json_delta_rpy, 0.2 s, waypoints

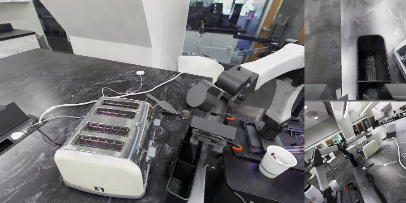R 324 332 95, 8 66 -75, 99 -13 -1, 27. Camera 393 621 496, 23 -78 -59, -95 -30 3

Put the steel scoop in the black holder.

{"arm": {"position": {"x": 0.0, "y": 0.0, "z": 50.0}, "rotation": {"roll": 4.4, "pitch": -5.6, "yaw": -1.3}}}
